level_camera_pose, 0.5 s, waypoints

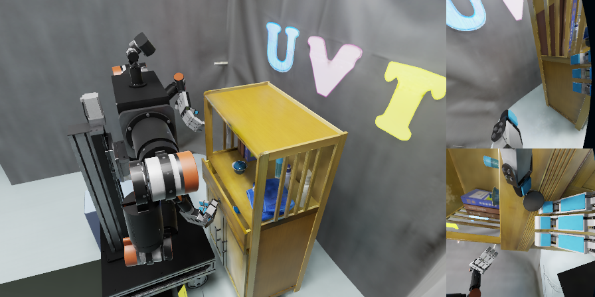R -45 991 966, 45 -27 85, 28 -86 -42, 24, tips -99 -68 134, -99 -111 135, -65 -114 123, -40 -131 121. L -160 819 1589, 86 38 35, 37 0 -93, 144, tips -105 36 147, -157 205 127, -127 221 126, -95 234 127. Camera 1076, 0 56 83, 100 0 0
R489748492545473585528414458024t500500500i500500500m500500500r500500500 L460705647586538535537500407144t500500500i500500500m500500500r500500500

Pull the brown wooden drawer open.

R481748489545473585528414458023i500501500 L460705647586538535537500407145
